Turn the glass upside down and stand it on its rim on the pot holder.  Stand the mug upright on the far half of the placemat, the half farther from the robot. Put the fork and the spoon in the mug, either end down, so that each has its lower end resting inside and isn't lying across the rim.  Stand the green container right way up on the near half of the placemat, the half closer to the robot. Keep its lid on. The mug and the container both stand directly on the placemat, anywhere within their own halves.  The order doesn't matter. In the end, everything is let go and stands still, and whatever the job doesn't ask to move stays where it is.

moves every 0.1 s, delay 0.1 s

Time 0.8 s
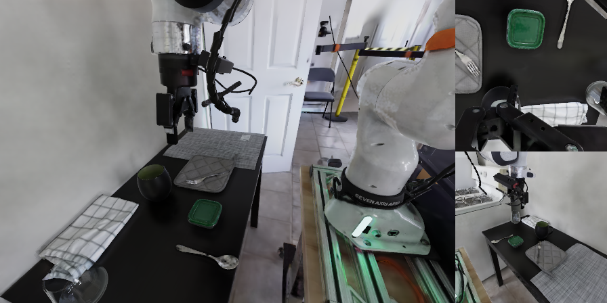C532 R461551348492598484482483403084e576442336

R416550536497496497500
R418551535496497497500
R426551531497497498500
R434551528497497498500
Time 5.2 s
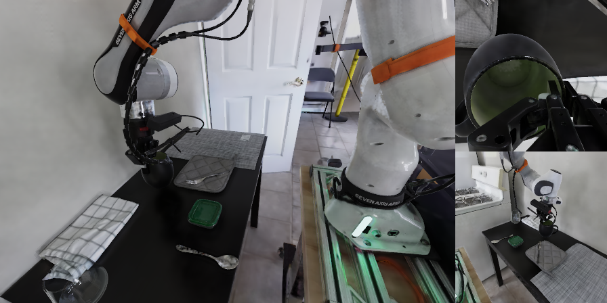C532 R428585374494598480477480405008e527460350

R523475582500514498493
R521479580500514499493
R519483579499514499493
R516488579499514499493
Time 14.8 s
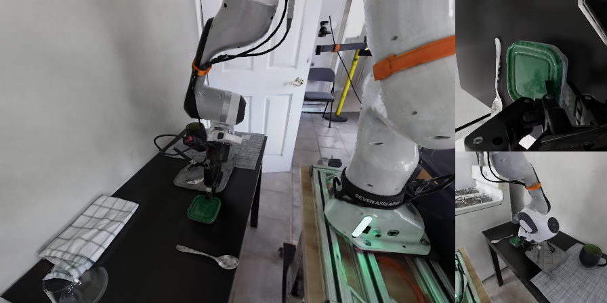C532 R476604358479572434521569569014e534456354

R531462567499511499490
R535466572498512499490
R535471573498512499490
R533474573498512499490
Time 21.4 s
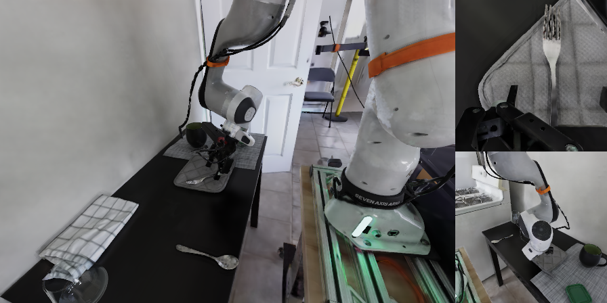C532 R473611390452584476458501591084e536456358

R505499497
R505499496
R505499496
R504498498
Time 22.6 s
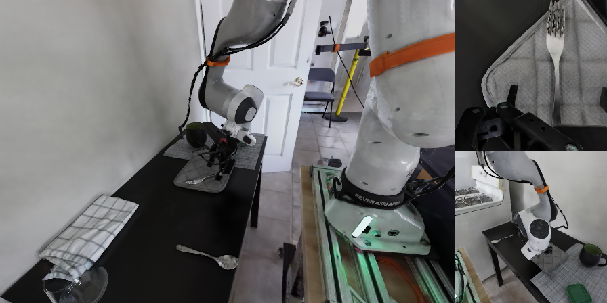C532 R475611390452585477456500590084e537456358

hold
R496502497499501500460
R493504495499502500460
R493504495499502500460
R494504496500501500460
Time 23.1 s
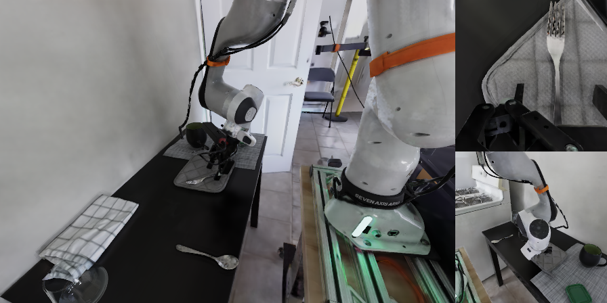C532 R474611389452585477457500590063e537456357

R496504498500500500460
R497504499500500500460
R498504500500500500460
R498503500500500500465
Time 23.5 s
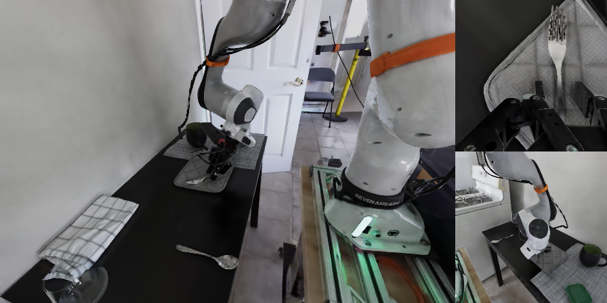C532 R474611389452585477458500591026e536456357

R498503500500500500474
R498503500500500499483
R498503501500500499492
R499503502500500499494
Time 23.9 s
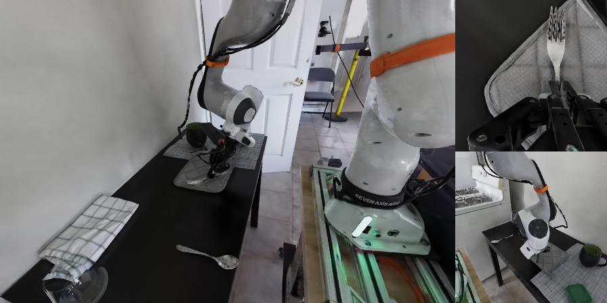C532 R473611388452584477458500591006e536456357

R499503502500500499494
R499503502500500499494
R499503502
R500503502
R501503502
R501503501
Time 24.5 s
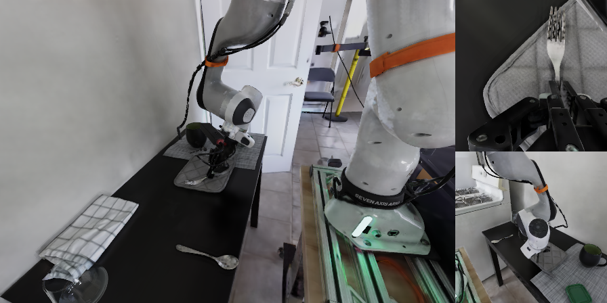C532 R473611388452585477457500590006e536456357

R502503501
R502502501
R502502501
R502502501
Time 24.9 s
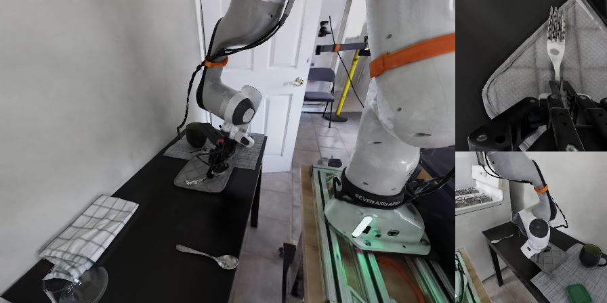C532 R473611388452585477457500590006e536456357

R502494501
R502486501
R500471507504499499494
R499456513507497499494
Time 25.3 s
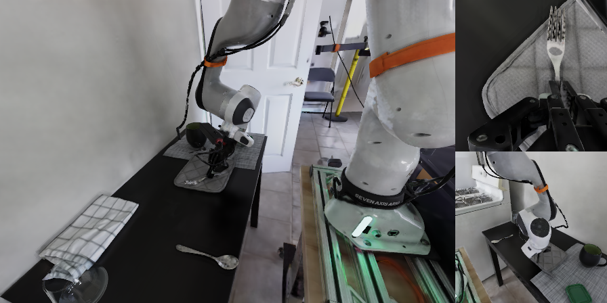C532 R473611389454586477457501590006e537455357

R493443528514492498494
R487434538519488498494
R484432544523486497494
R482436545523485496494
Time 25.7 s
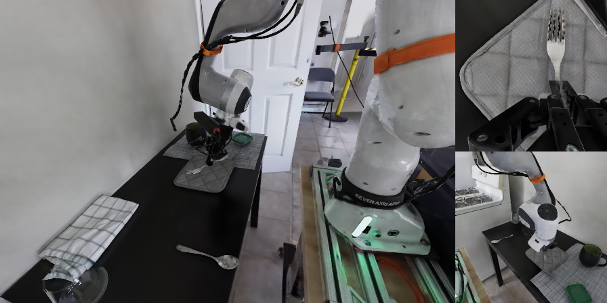C532 R471598403462592489447488584006e542452354

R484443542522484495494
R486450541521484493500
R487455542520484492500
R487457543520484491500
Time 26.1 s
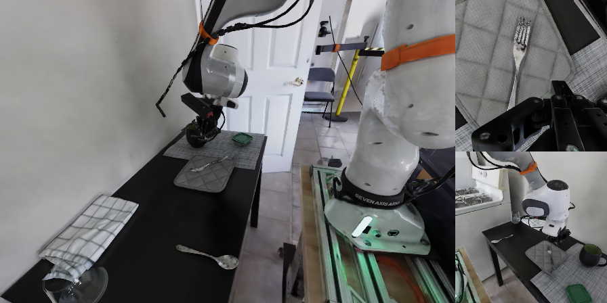C532 R466585419471595507432474568000e546449352

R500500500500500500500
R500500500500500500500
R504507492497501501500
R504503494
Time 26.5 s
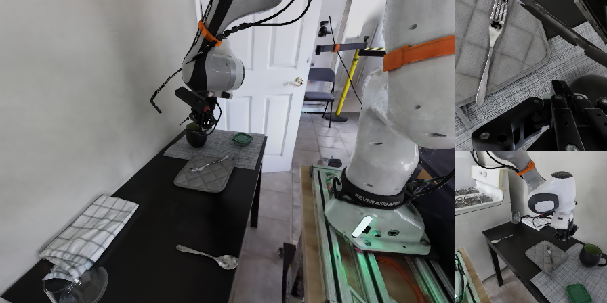C532 R464583424474596512428472564000e545450352

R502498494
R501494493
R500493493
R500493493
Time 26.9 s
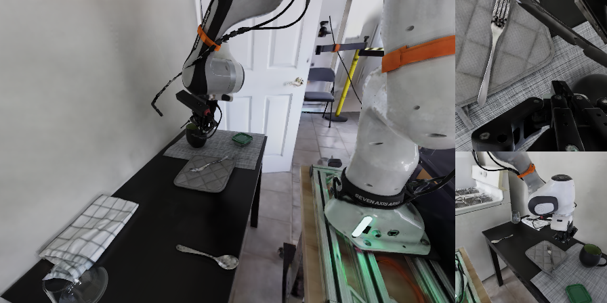C532 R464584424474596512428472564000e544450352

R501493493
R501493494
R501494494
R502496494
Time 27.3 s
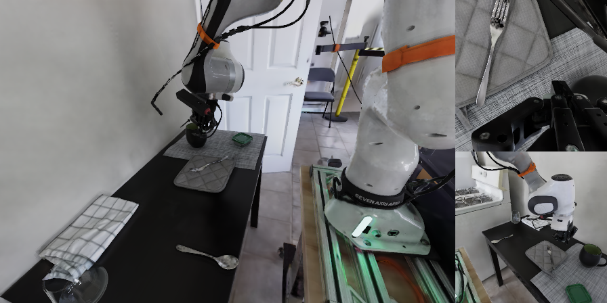C532 R464582424472595512428471563000e545450352

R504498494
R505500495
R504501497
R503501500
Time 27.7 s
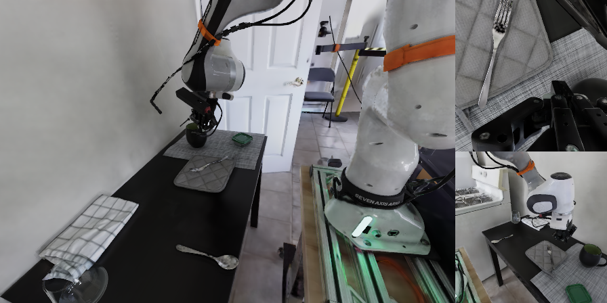C532 R464582422472595511428472563000e546449352

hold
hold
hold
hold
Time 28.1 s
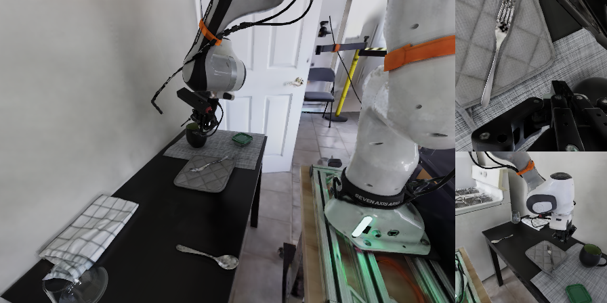C532 R465582422472595511428472563000e546449351

hold
R501491500500500499540
R502481500500500499540
R504470499500501500540
R506461497499502501540
